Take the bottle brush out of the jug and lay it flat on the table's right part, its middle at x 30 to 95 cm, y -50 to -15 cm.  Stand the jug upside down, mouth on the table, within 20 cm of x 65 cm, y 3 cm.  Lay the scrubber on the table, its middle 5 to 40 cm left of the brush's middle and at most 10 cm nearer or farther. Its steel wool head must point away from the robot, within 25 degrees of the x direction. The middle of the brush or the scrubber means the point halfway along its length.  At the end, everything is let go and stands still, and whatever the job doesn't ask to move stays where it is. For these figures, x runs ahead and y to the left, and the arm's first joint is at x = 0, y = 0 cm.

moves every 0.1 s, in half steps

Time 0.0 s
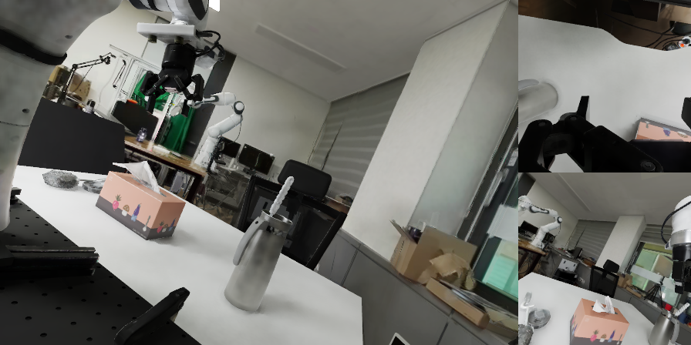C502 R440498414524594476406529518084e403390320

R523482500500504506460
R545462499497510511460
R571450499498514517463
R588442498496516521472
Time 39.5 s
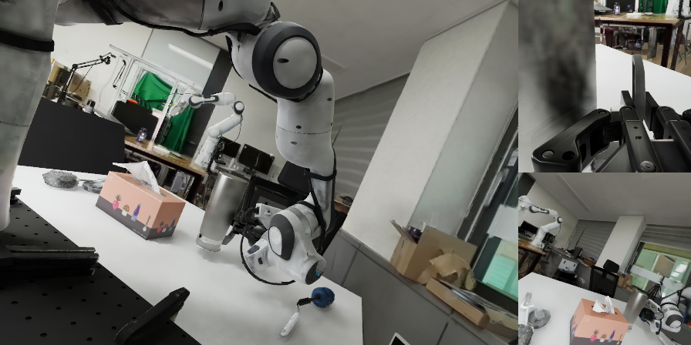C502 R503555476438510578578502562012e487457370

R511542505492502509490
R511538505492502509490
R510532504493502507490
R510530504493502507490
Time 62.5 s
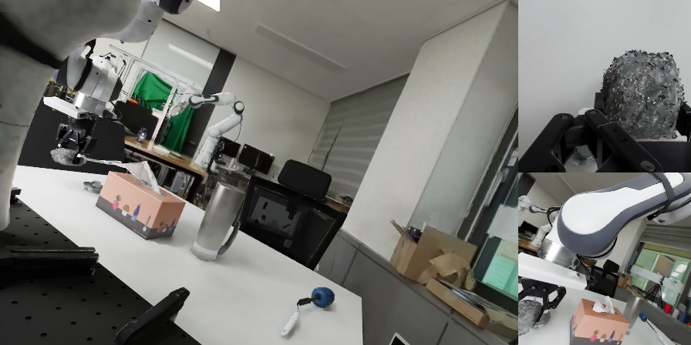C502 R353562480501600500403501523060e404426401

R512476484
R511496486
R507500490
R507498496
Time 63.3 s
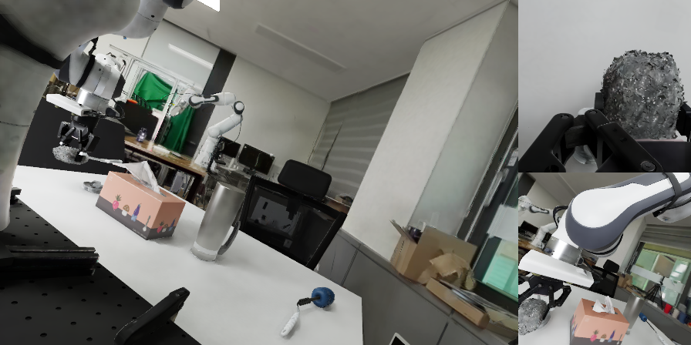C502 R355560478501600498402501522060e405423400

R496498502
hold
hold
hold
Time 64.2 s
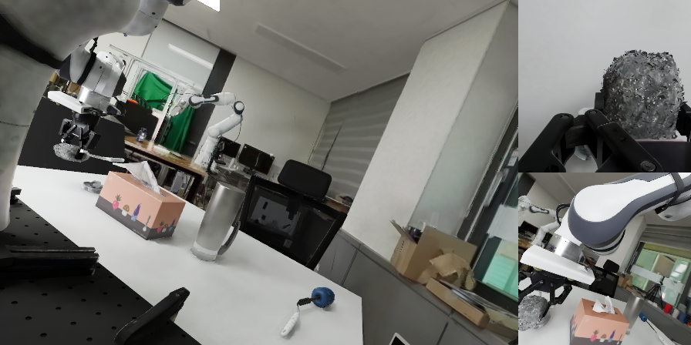C502 R355557479499600500404499526060e406420398

R544366492500548497490
R555350483498554496490
R560346478497556494490
R569360472497558494490
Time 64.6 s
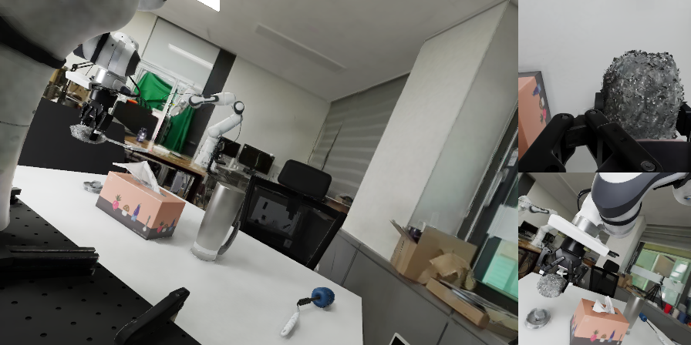C502 R361536480498600501413497550060e408410388

R574374469496558496490
R586394469496560496490
R594410471496560496490
R600430474496556496490
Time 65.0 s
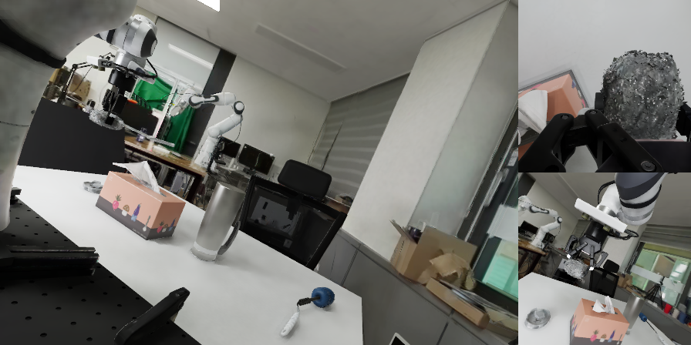C502 R373520478498600502431498572060e410401376

R601444475494552497490
R586458477494544497490
R587470478494542497490
R587476478496542496490
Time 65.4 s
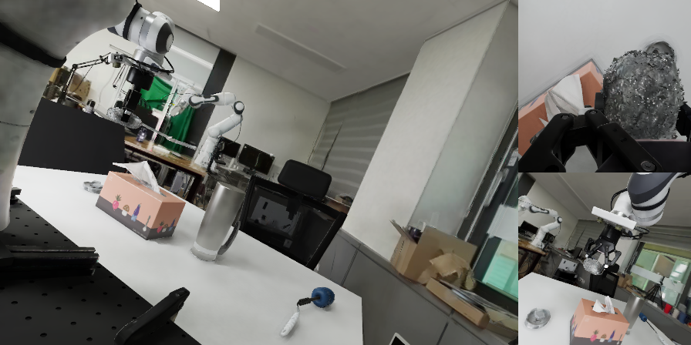C502 R386514477499600501448498585060e412397370

R589480480496540499490
R592484480496540499490
R594488480496540499490
R597490480496540499490
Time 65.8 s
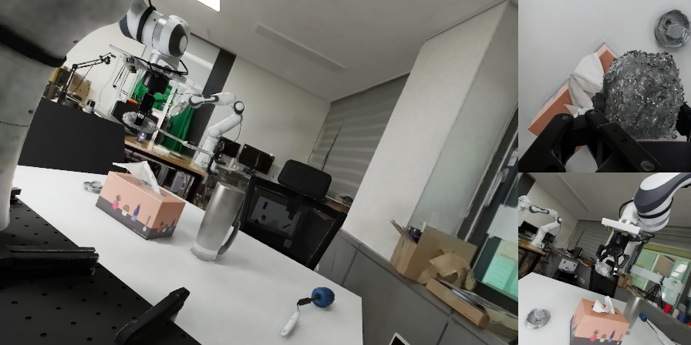C502 R400512475499600501465499594060e414395366

R572492483496530499490
R570494484497530497490
R575494486497534497490
R586494486499538499490
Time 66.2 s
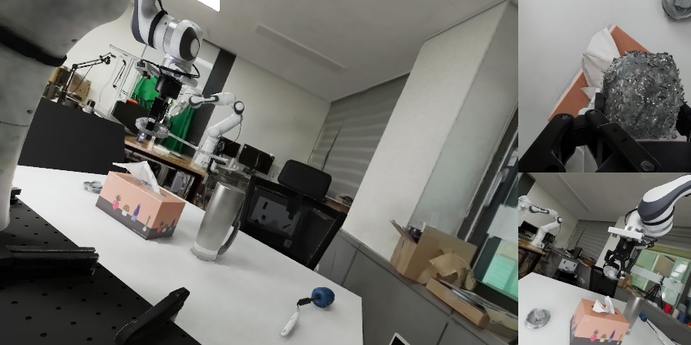C502 R412512473499600501479499598060e416394364

R569494489497530500490
R573494490497530500490
R576494490499532499490
R585496490499536499490
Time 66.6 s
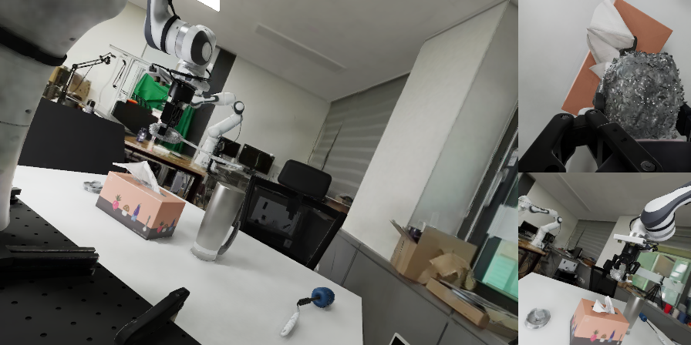C502 R422512472499600501491499600060e418394363

R569496492499530499490
R572496491499530499490
R576496493497532500490
R586494491497536500490
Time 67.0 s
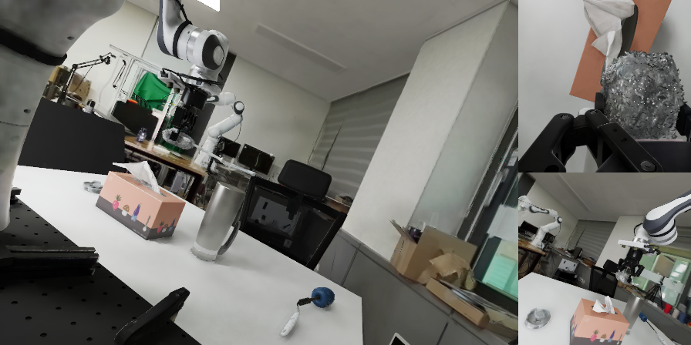C502 R436512470500600500508500600060e420394363

R569496494497530500490
R572496494497530500490
R575496497497532500490
R585496498499536501490
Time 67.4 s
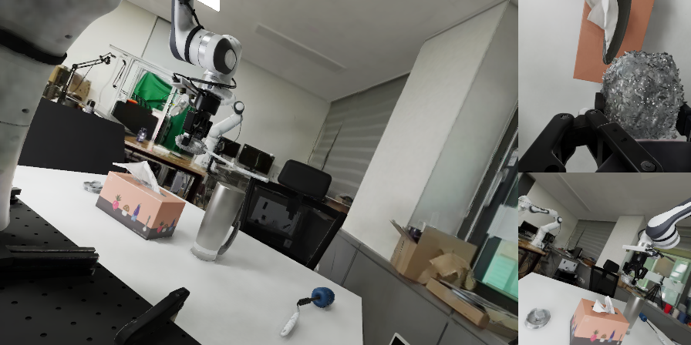C502 R447512468500600501522500597060e422394362

R571496501499530501490
R575496503497530500490
R578498505497532500490
R588500507497536500490
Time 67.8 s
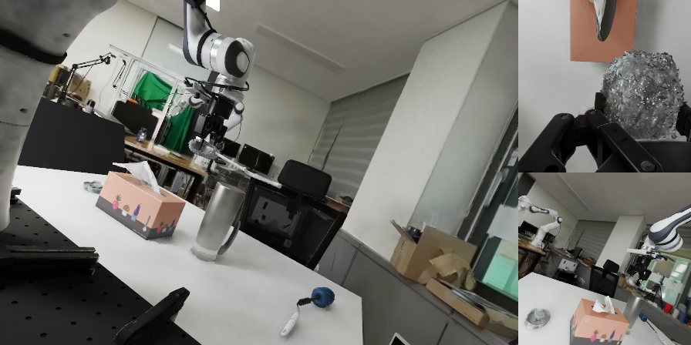C502 R457511466500600501534499594060e424394362

R572502508496530502490
R578504508496530502490
R581506508496532502490
R591506507496536502490
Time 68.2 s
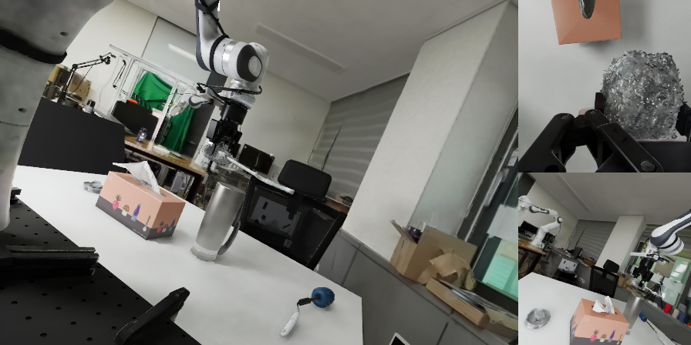C502 R468511465500600502547498588060e427395363

R574506507494530503490
R578506508494530503490
R581506508494532503490
R592504505494536503490
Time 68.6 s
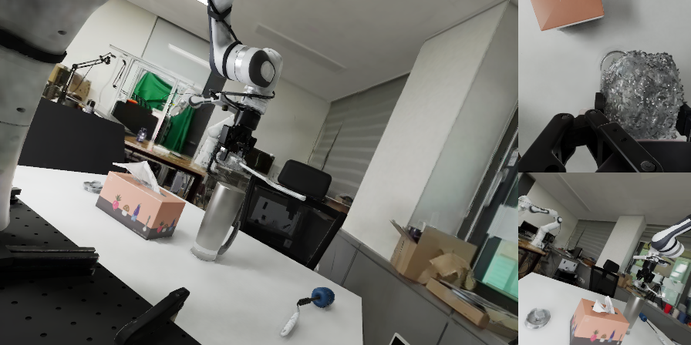C502 R482511464501600503561497579060e430396365

R575504506494530503490
R579506507494530503490
R582506507494532503490
R592506505493536504490
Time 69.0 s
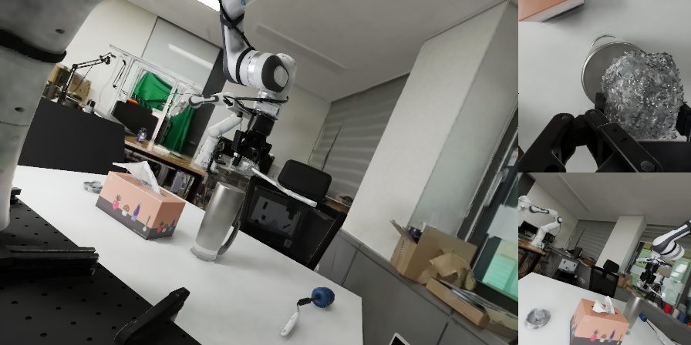C502 R493511463501600503572497569060e434398367

R575508506493530504490
R579512507494532503490e531534546
R584518508494534503490e534538549
R586520508493536502490
